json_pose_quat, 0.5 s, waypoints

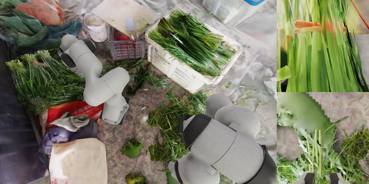R -303 -253 189, 20 -6 -98, 26 97 0, 18. L 429 916 50, 11 12 -99, -68 -72 -16, 70. Camera -208 81 1160, 34 9 -94, 28 -96 1
{"right": {"position": [-0.303, -0.253, 0.189], "rotation": [0.104, 0.129, 0.986, -0.014], "gripper": 0.018}, "left": {"position": [0.429, 0.916, 0.050], "rotation": [0.077, -0.926, 0.367, -0.030], "gripper": 0.070}}

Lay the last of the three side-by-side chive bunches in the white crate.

{"right": {"rotation": [0.105, 0.129, 0.986, -0.014], "gripper": 0.019}, "left": {"position": [0.429, 0.915, 0.116], "rotation": [0.078, -0.926, 0.367, -0.030], "gripper": 0.065}}
